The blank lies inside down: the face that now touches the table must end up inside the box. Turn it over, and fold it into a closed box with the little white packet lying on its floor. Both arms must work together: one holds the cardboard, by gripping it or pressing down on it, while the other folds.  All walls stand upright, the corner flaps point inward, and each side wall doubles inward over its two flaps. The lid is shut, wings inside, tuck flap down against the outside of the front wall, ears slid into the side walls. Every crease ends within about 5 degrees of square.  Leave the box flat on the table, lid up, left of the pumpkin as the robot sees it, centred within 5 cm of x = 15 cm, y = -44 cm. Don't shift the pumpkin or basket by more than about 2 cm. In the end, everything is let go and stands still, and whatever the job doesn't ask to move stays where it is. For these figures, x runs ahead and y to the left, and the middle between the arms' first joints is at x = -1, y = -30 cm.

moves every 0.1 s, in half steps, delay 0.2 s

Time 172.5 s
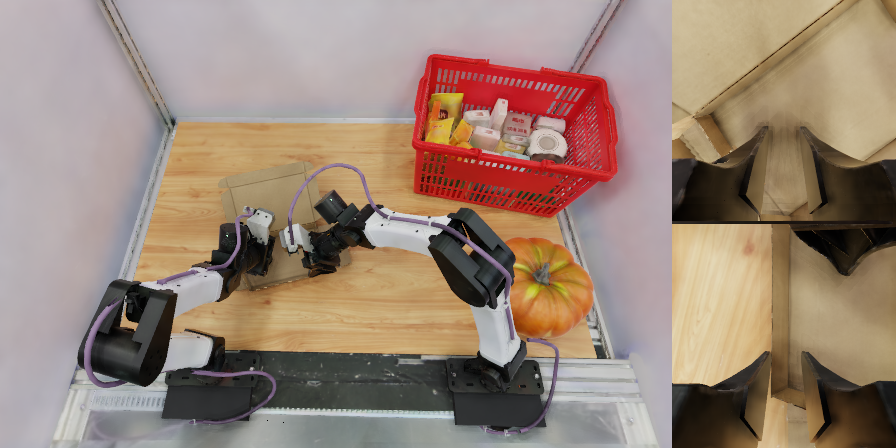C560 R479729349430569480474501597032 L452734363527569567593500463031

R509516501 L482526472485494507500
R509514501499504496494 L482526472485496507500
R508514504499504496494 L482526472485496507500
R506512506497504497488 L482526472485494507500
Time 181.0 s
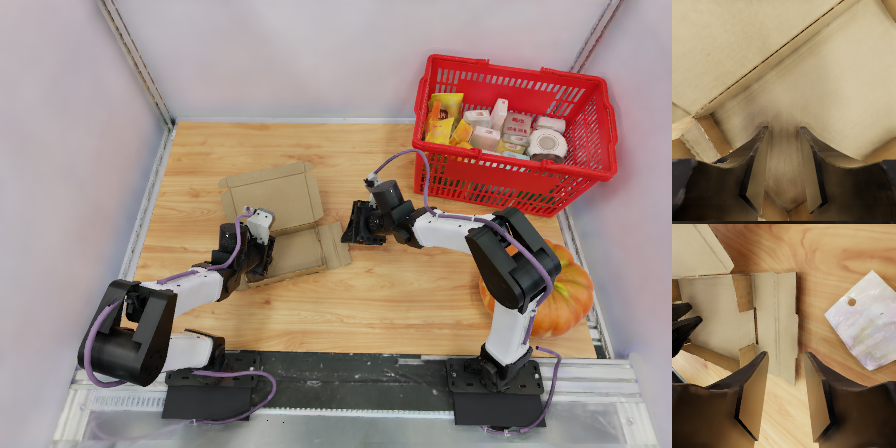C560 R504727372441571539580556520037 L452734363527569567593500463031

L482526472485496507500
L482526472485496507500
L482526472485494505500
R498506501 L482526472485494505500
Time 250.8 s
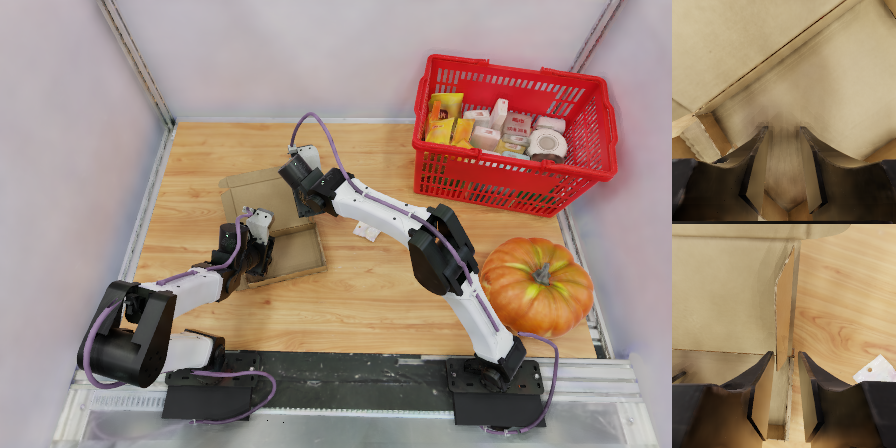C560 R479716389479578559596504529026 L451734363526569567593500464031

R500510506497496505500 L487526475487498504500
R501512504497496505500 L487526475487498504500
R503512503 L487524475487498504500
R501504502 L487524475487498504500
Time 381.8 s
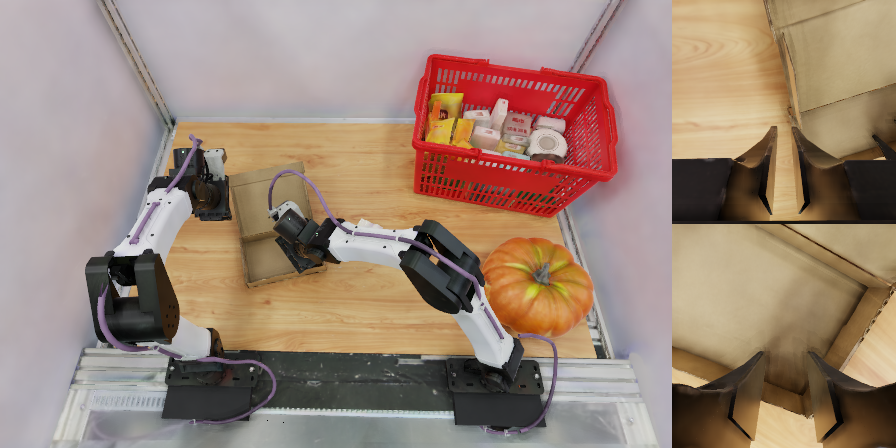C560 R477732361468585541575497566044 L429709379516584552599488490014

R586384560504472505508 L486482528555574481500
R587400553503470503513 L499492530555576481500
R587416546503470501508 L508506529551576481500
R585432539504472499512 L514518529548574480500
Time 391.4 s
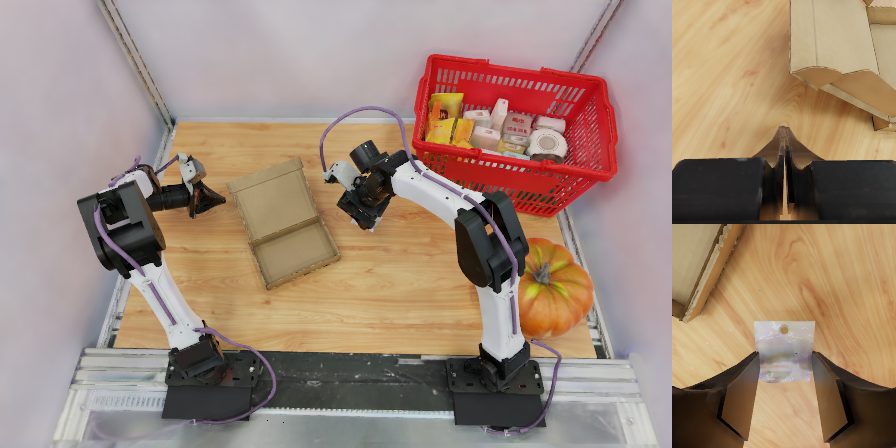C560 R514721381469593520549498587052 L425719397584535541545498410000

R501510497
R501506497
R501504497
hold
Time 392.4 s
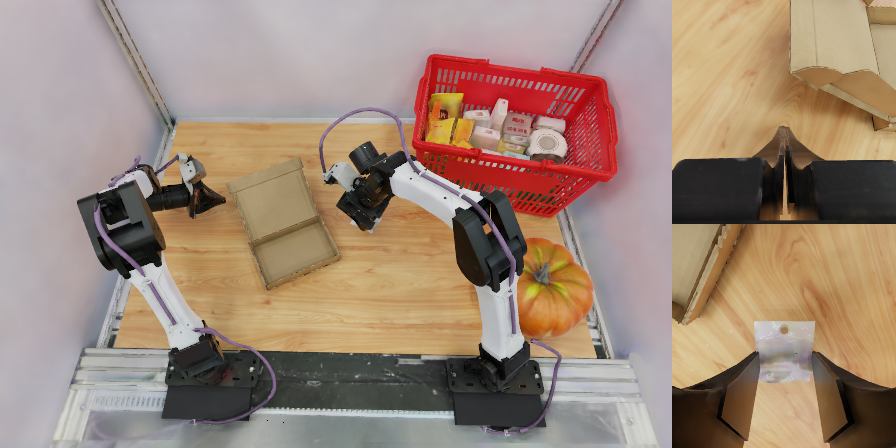C560 R513722381469593519552500586052 L425719397584535541545498410000

R427482476498536494500
R428486474500536494500
R451494479499534492500
R454498477499534492500
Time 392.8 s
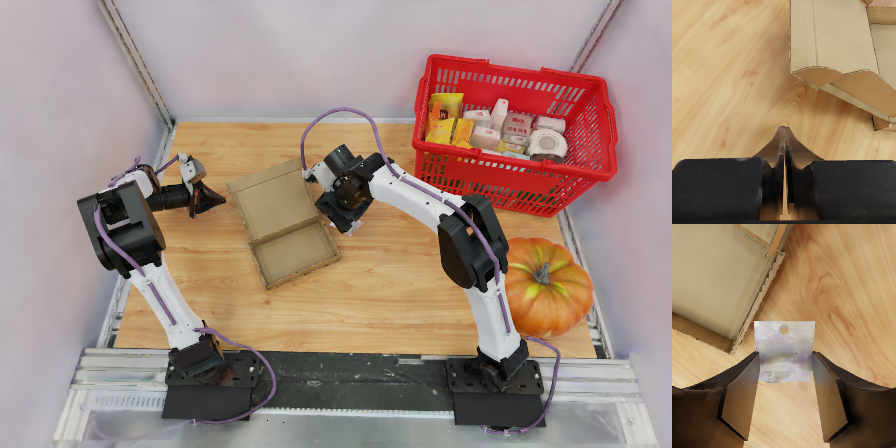C560 R498719377469593521561502579052 L425719397584535541545498410000

R452500478499534492500
R451500481502532493500
R443506475503528495500
R444510470504526494500
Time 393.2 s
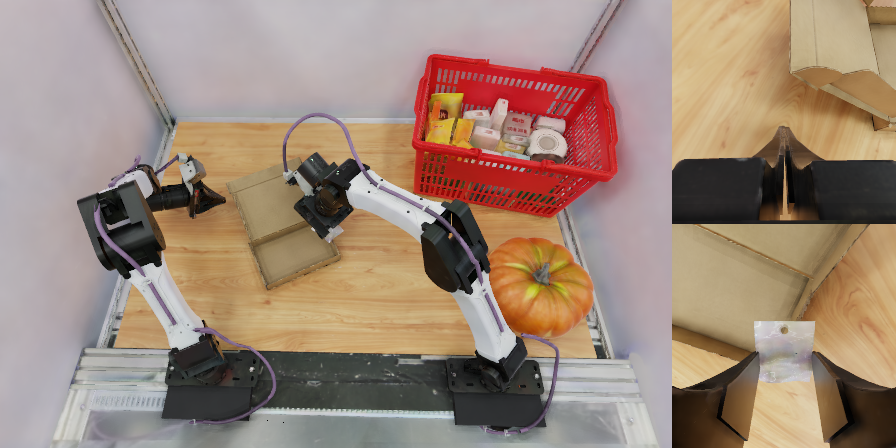C560 R487720373472593524570502572052 L425719397584535541545498410000

R449510475505524496500
R446518483506522498500
R446522491509518501500
R463518502509516501500
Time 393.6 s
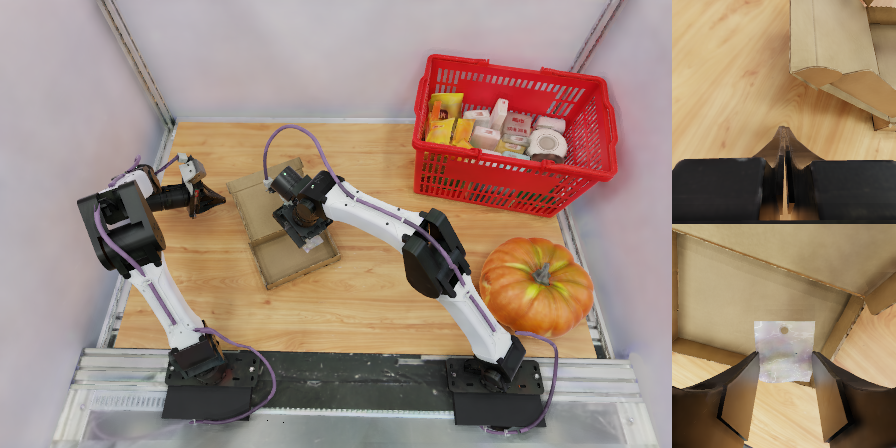C560 R475722367473593526574503567052 L425719397584535541545498410000

R482530504508512497500
R490532508508510497500
R494532513508508497500
R497534509507506496500
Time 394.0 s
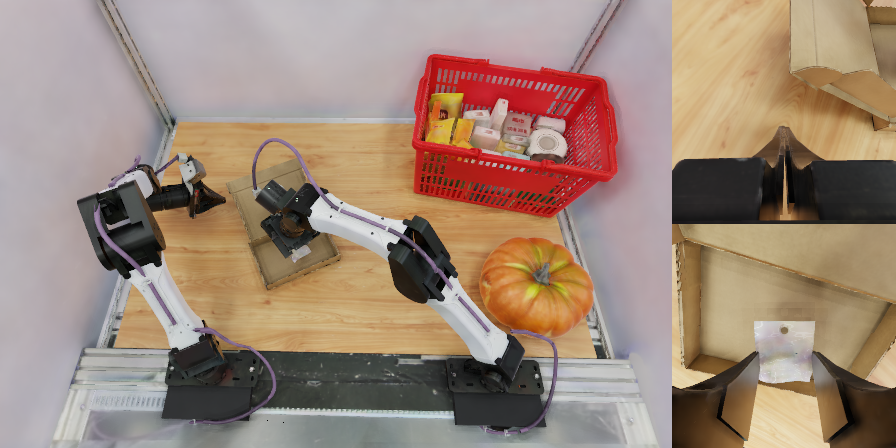C560 R470727364474593527577503564052 L425719397584535541545498410000

R504536507504504494500
R508532506504504494500
R513530506504504494500
R516530505504504492500
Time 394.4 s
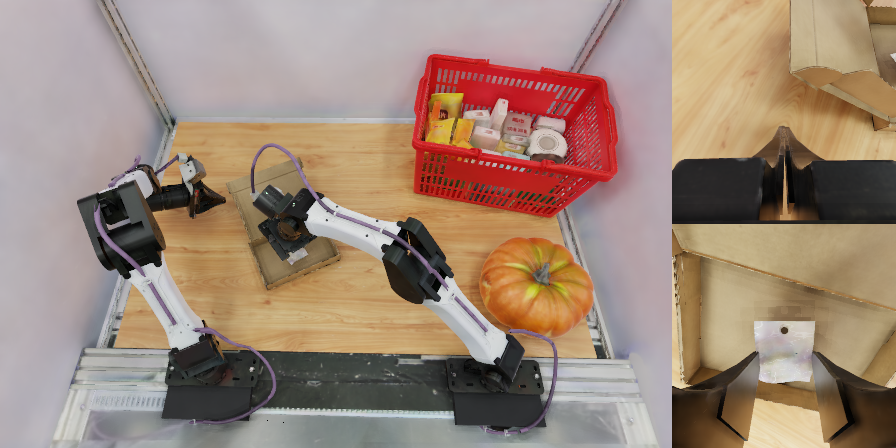C560 R468731364474592527577503564052 L425719397584535541545498410000

R515526506504504492500
R516526505504504492500
R518528504504504492500
R518526504504504492500
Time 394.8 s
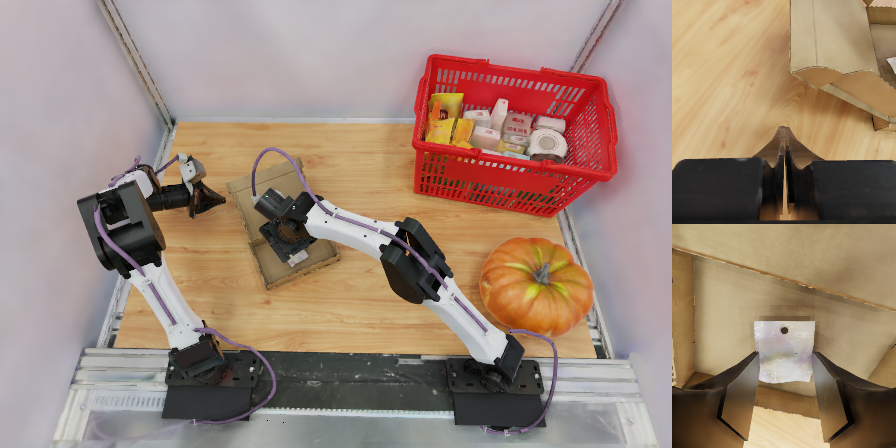C560 R468733364474593527577503564052 L425719397584535541545498410000

R516518505504504492500
R513510508504504494500
R513510508504504494500
R513508508504504494500
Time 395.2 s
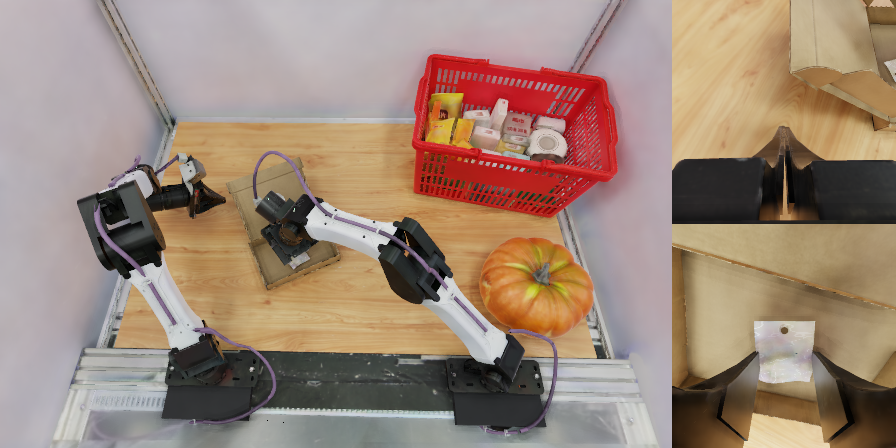C560 R469735364475593527577502564052 L425719397584535541545498410000

R513508508504504494500
R513510506504504494500
R512508504503504495500
R512508504503502495500
R511508502
R511508502
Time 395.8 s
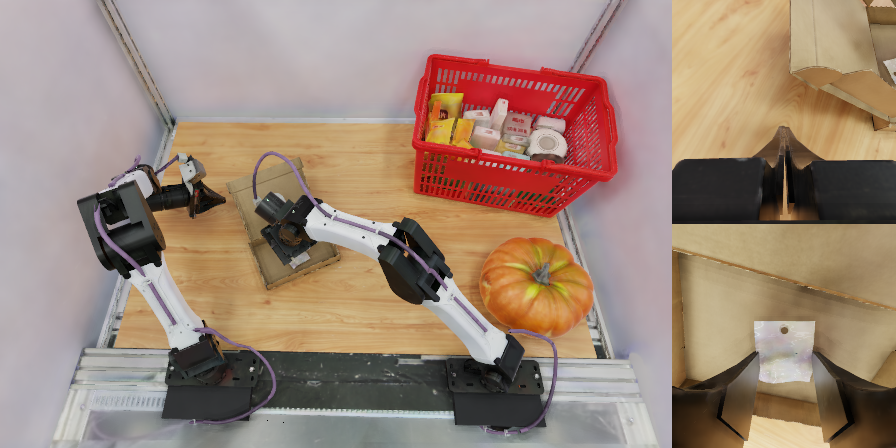C560 R469735364476593529578501563052 L425719397584535541545498410000

R509508503
R509508503
R511508502
R511508502
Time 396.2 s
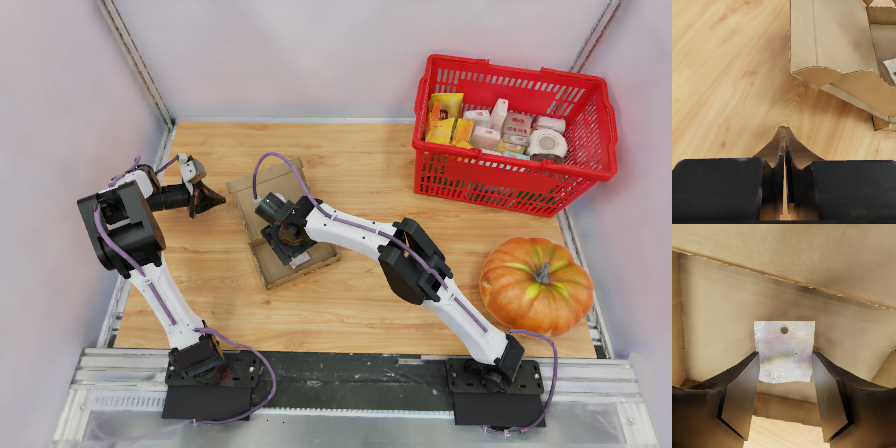C560 R469735364476592529578500563052 L425719397584535541545498410000

R509506503
R509506501
R508506499
R508506499
R508506499
R506506498
R506506498
R508506497
R506506500
R508506499
R506506498
R516508492496500493514
R525510487492500488513
R528488484491502486511
R533464487491502486500
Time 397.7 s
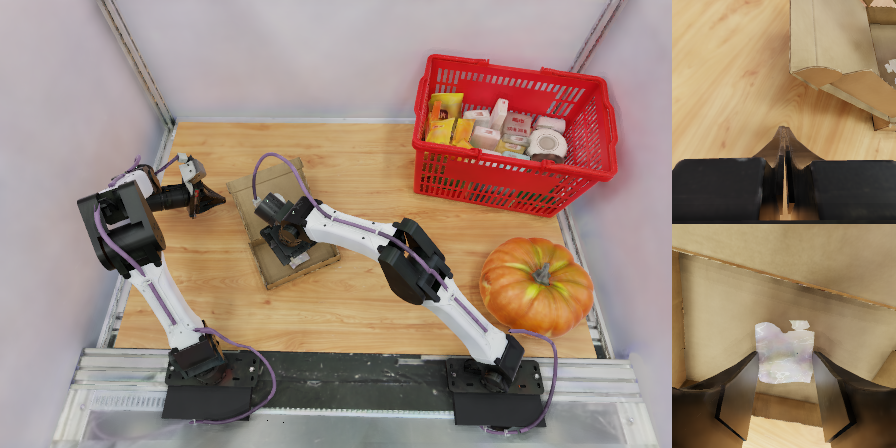C560 R468735364476592530578500563063 L425719397584535541545498410000

R508428497495500497500
R472396511503496514500
R456390521505494528500
R460400520503494535500
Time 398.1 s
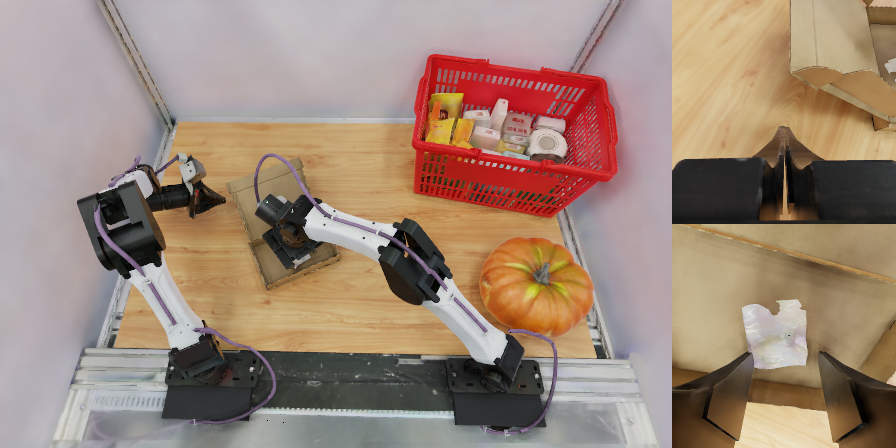C560 R473733362484595527578496562064 L425719397584535541545498410000

R477414514500492538491
R480404515501490546491
R477384518503488558486
R468368524506486568493
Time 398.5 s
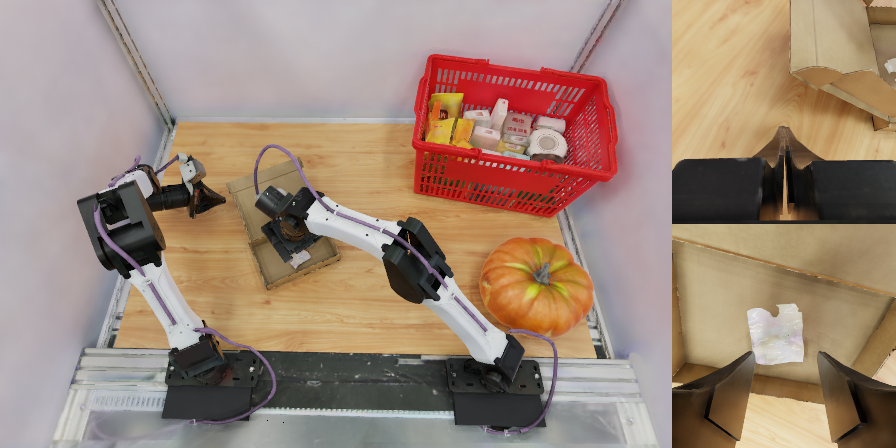C560 R474731364480595525579500562056 L425719397584535541545498410000

R474370524507486571487
R482380523506484574491
R496392520505484572485
R503394522506482574491
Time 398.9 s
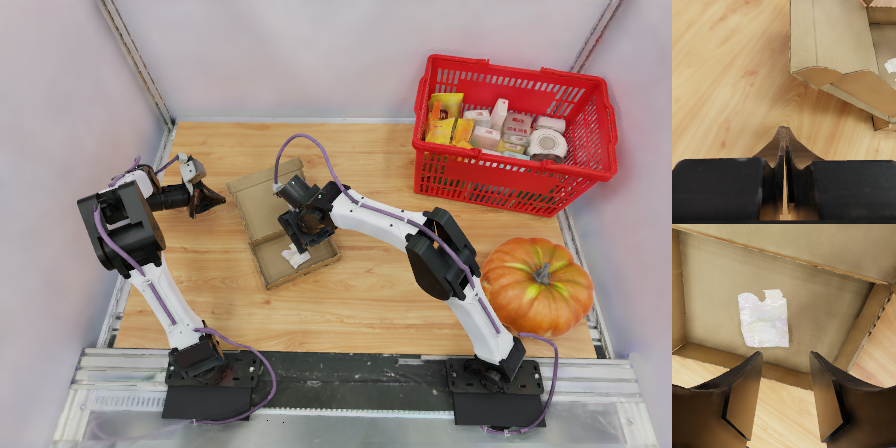C560 R480725365463590524578516561042 L425719397584535541545498410000

R504392524509482575485
R502390525511482576490
R492388526515482575485
R484390527517482575491
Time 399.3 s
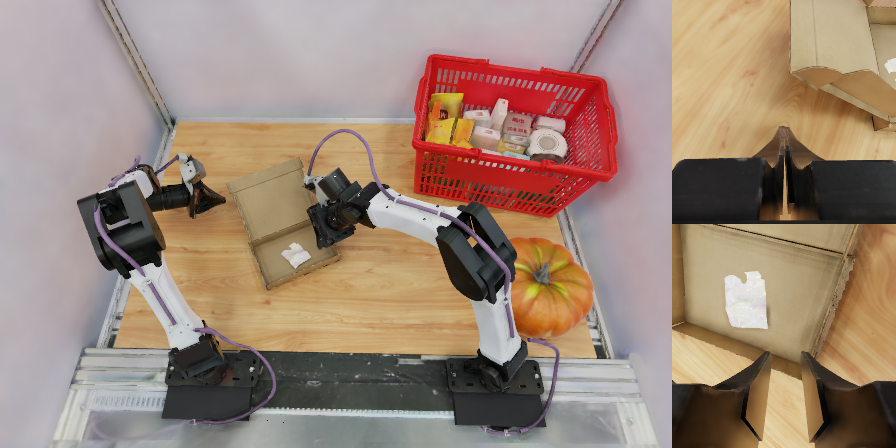C560 R490724367446582520574534558025 L425719397584535541545498410000

R478402522518482572488
R477416518517482570493
R477430514515482563492
R473432513515484556500
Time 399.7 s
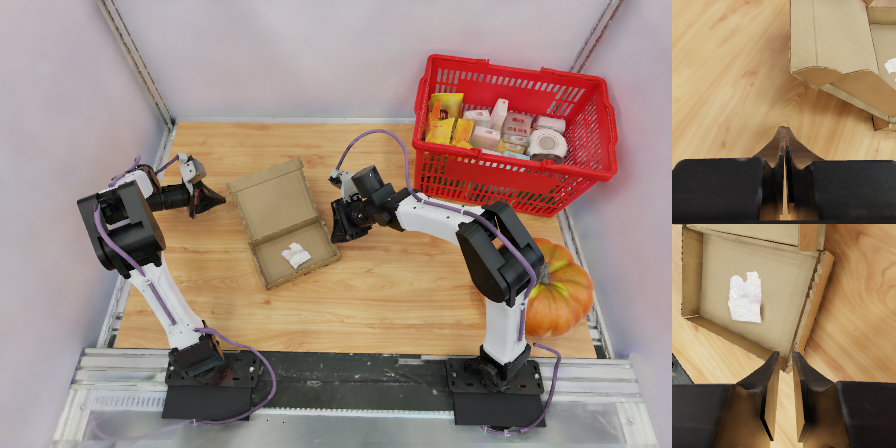C560 R495724369431569520565549558010 L425719397584535541545498410000

R469428515517484549500
R468432511516486541496
R471438508513486533500
R475444506511488528500
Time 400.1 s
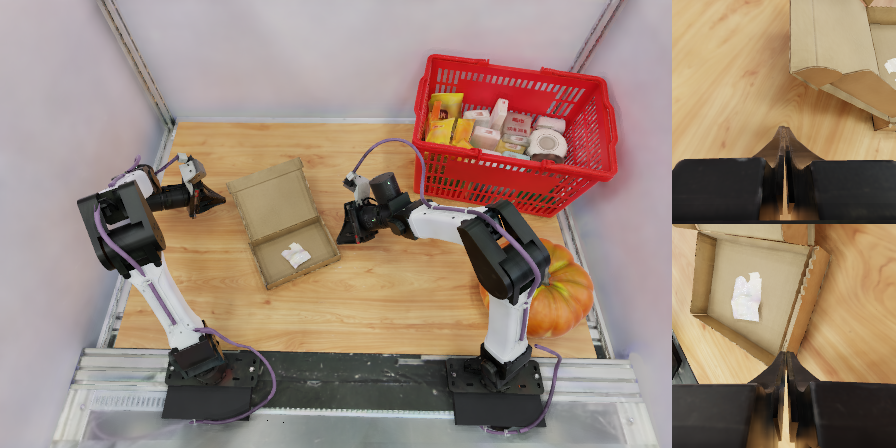C560 R497725369422559520558557558000 L425719397584535541545498410000

R477450506508488525500
R481456506508488523500
R482460504505488521500
R482462504505488521500
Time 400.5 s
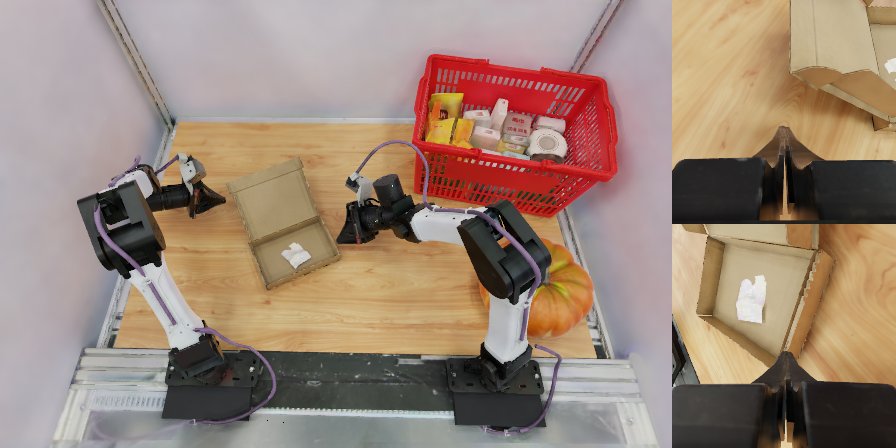C560 R497725370420556520555559559000 L425719397584535541545498410000

R480458503506488519500
R478454503508488518500
R476450504509488520500
R476450504509488520500
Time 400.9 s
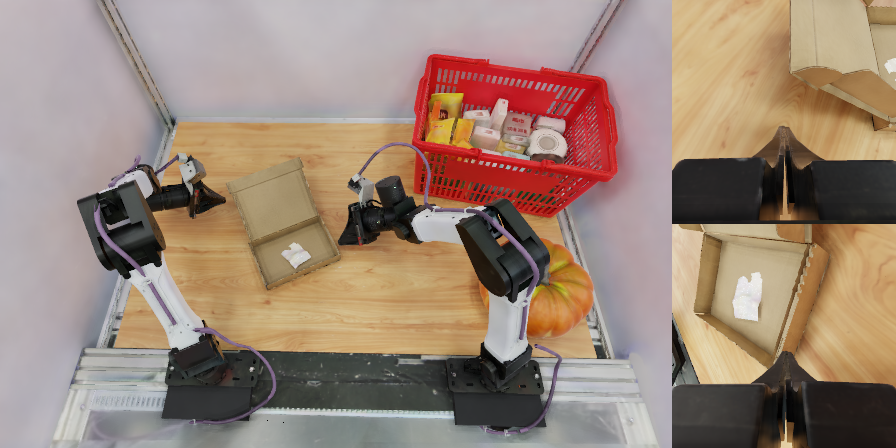C560 R498727369419556519555560558000 L425719397584535541545498410000

R476450504509488520500
R479452505508490516500
R482460504506492513500
R487466504505494509500
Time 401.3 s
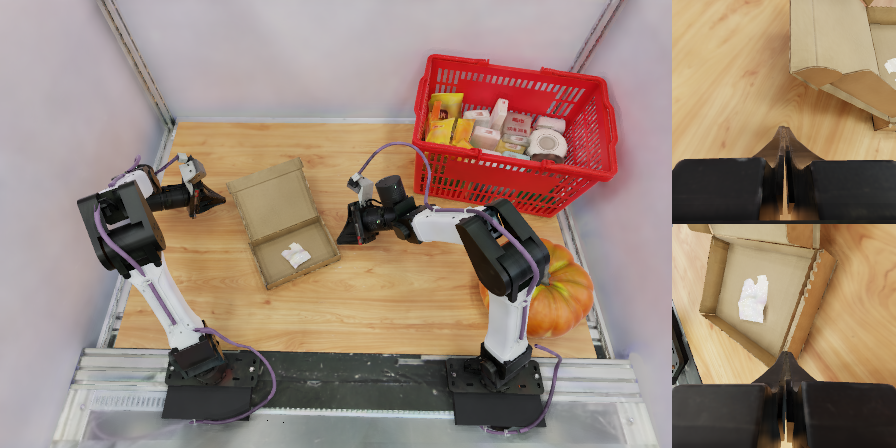C560 R496725369417552518551561560000 L425719397584535541545498410000

R490470508506496506500
R492474509506498504500
R496482508
R499488504
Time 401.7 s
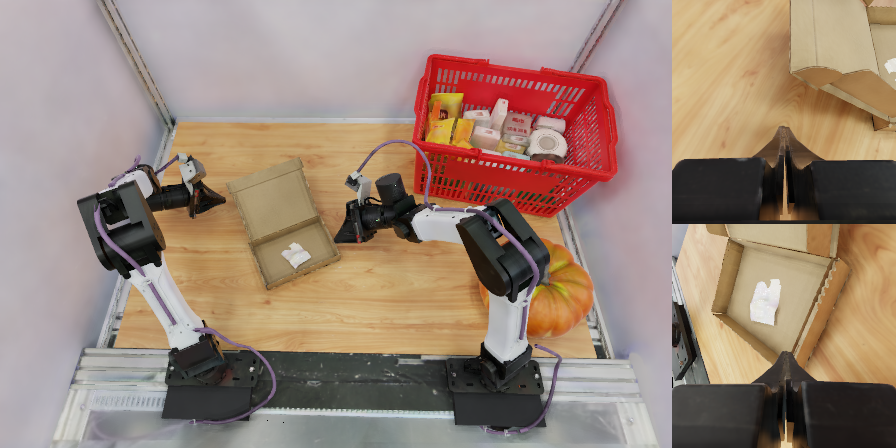C560 R495722369414549516547563562000 L425719397584535541545498410000

R501492502
R501496502
hold
R503504501
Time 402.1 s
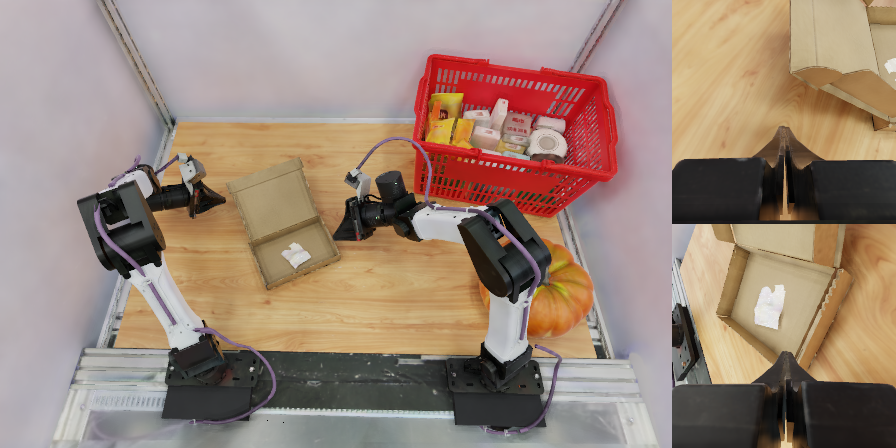C560 R494720370414548516546562563000 L425719397584535541545498410000

R502504499
R502506499
R502506499
R502506499
R502506499
R502504499
R502504499
R497510503500502500500 L504502492474490486500
R492514507503502501500 L506504485448480471500
R494522506 L509508482423470460500
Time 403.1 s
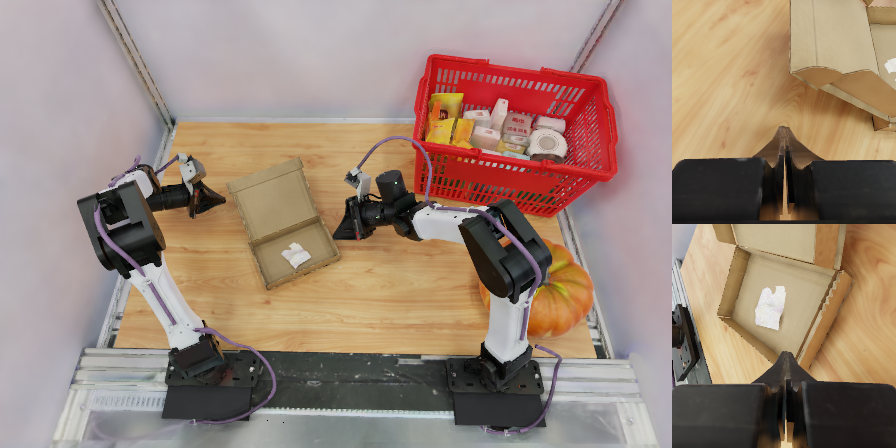C560 R495720370414548516547562563000 L425719396584535541545497411000

R493530504 L511512484410466452500
R496540501 L515516489402462447500
R497550497 L516522492399460443500
R501552491492500496500 L522522497401460445500
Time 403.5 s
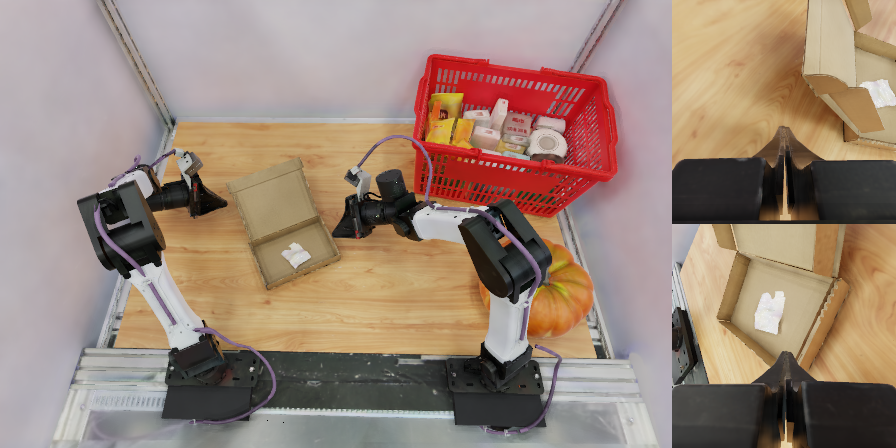C560 R494720372413546519546561565000 L427719394584535541553460425000

R502550489492500496500 L526520502406460445500
R504544486492500496500 L534520499418466452500
R502540489492500496500 L541524497428470455500
R504540486492500496500 L549520496446482465500
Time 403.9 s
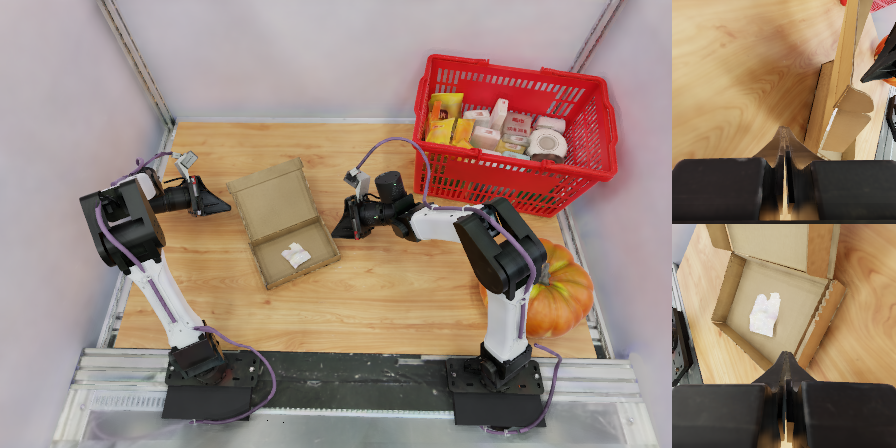C560 R494722372413546519546561564000 L429721392584535542551423462000

R504540486492500496500 L556512498461490473500
R504538486492500496500 L549500500479496482500
R504538486492500496500 L539492497487498487500
R504536488492500496500 L528476495497500492500
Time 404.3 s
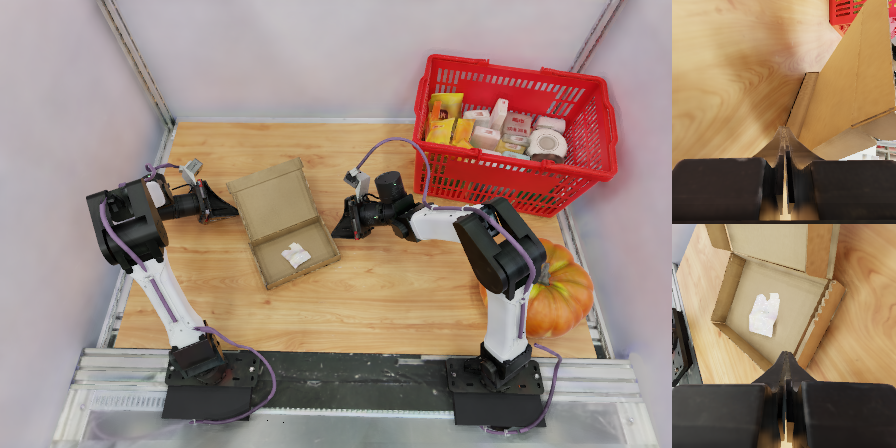C560 R493722372413546519546561564000 L435724390585534541543410487000

R503524491 L521462493508502497500
R501508497 L521454487513506502500
L520456478517508507500
L524460471518510511500
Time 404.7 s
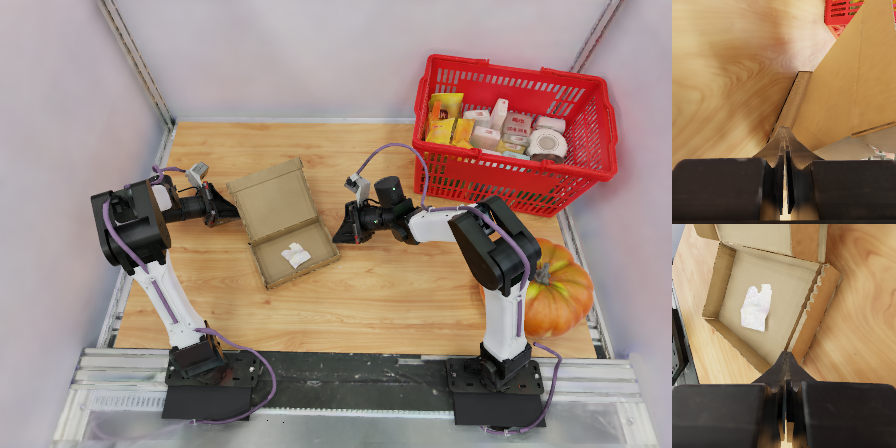C560 R494726371414548517547562562000 L438721389585534541541410490000

L526464464518512517500
L530468458518512521500
L530474458518514523500
L531484454516512522500
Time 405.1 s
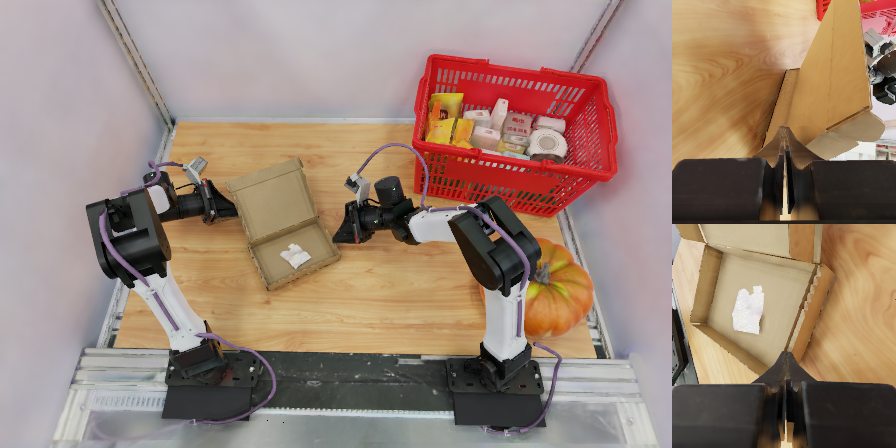C560 R494726371414548518547562562000 L440714385584535542546414480000

L529492454514512523500
L526502458511510520500
L523502463508510516500
L515506476506508511500
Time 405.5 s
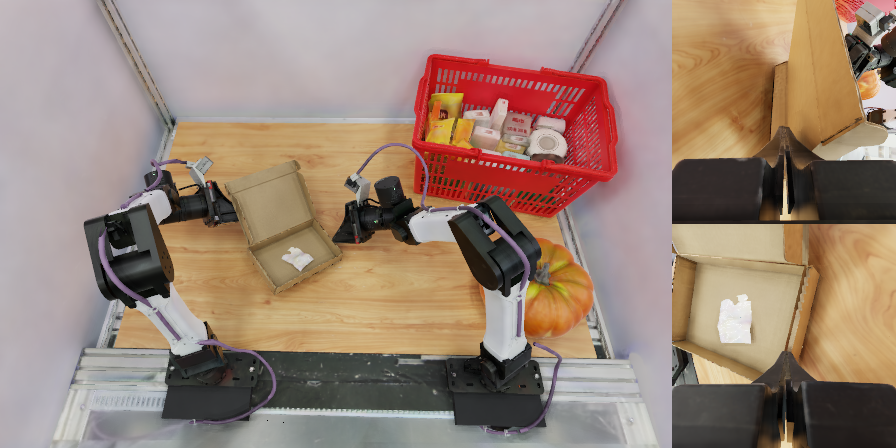C560 R494726371414548518547562562000 L445709378583539540552420471000

L510512486503506508500
L506514494500504506500
L505514496500504506500
L505512496500504506500
